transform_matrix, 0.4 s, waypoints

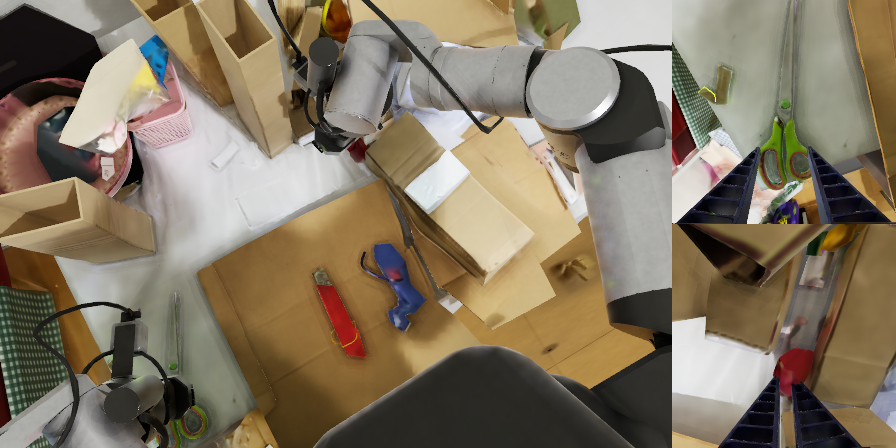R 470 -204 29, 17 3 -99, 21 -98 0, 13. L 265 235 61, 12 -6 -99, -39 -92 0, 49. Camera 186 -10 989, 17 -11 -98, -52 -85 0
right matrix: 0.963 0.212 0.166 0.470 0.209 -0.977 0.034 -0.204 0.170 0.002 -0.985 0.029; gripper: 0.013
left matrix: 0.911 -0.393 0.123 0.265 -0.389 -0.919 -0.058 0.235 0.136 0.005 -0.991 0.061; gripper: 0.049

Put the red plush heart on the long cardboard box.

right matrix: 0.969 0.179 0.169 0.468 0.176 -0.984 0.032 -0.198 0.172 -0.001 -0.985 0.029; gripper: 0.000
left matrix: 0.912 -0.391 0.124 0.265 -0.387 -0.920 -0.057 0.235 0.136 0.004 -0.991 0.061; gripper: 0.050
